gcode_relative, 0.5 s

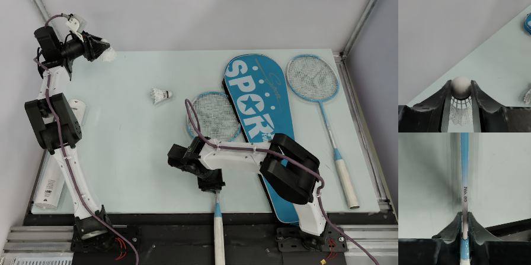R 154 -30 25, 20 -24 -95, 2 -97 25, 7. L 632 358 199, 71 -70 -9, -70 -71 -5, 23. Camera -183 3 947, 51 2 -86, 0 -100 -2

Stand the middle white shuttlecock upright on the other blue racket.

T1 G91 G1 X1.2 Y-11.5 Z1.2 A0.1 B0.3 C0.0 S0.0
T2 G91 G1 X0.0 Y0.0 Z0.0 A0.0 B0.0 C0.0 S11.7
